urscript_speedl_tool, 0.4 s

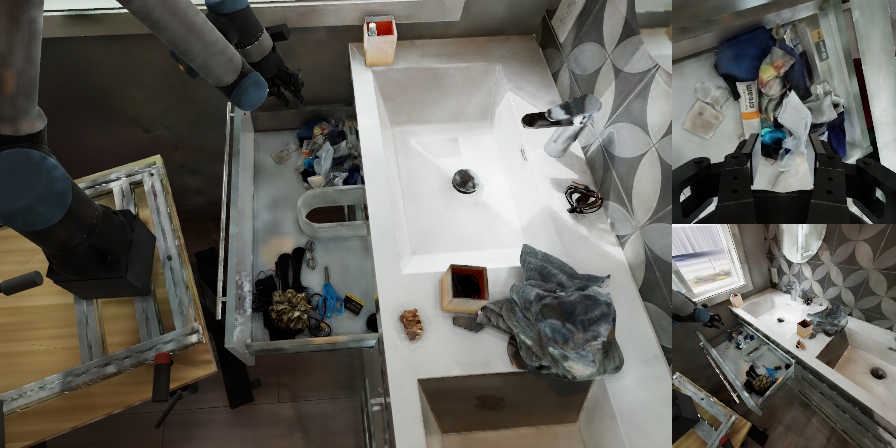R -109 828 772, 39 92 -7, 88 -40 -25, 35. Camera 794, 0 89 45, 100 0 0

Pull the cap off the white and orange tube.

speedl(in_tool([-0.033, -0.093, 0.230, 0.04, -0.35, -0.19]), a=5)
rq_move(151)
